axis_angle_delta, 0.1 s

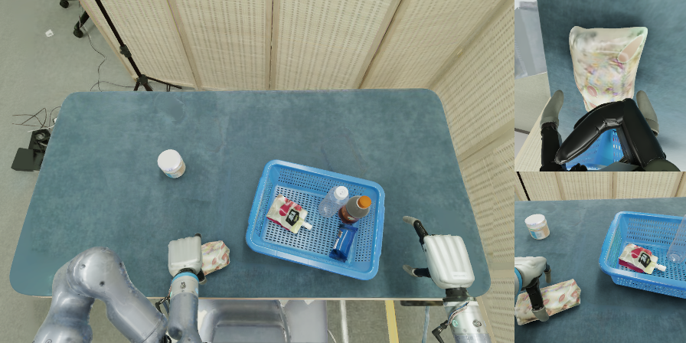R 336 -390 149, 30 58 -76, 92 3 39, 103, tips -41 70 135, -47 164 138, -44 86 82, -52 85 64, -65 83 51. L 286 136 42, -2 -45 -89, 95 27 -16, 95, tips 33 68 135, 49 153 142, 48 82 96, 54 78 73, 64 80 57. Camera 238 -27 846, 37 2 -93, 3 -100 0

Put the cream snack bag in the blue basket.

left position: -0.1 0.0 -1.1; rotation: -0.45 0.85 -0.28 0.2; gripper: 10.1; thumb: 0.0 0.1 0.0; index: 0.0 -0.1 0.0
